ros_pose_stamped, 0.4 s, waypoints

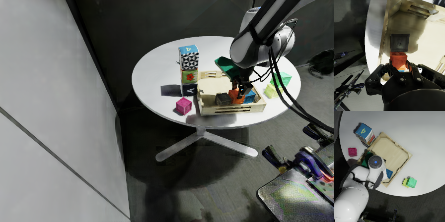R 548 41 64, 0 -2 -100, 98 -22 0, 48. Camera 139 542 568, 66 -24 -71, -42 -90 -9
pose: {position: {x: 0.5481, y: 0.0408, z: 0.0641}, orientation: {x: 0.780, y: 0.626, z: -0.004, w: 0.007}}
gripper: {position: 0.0485}

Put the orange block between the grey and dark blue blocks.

pose: {position: {x: 0.5520, y: 0.0426, z: 0.0511}, orientation: {x: 0.774, y: 0.633, z: 0.001, w: 0.000}}
gripper: {position: 0.0078}
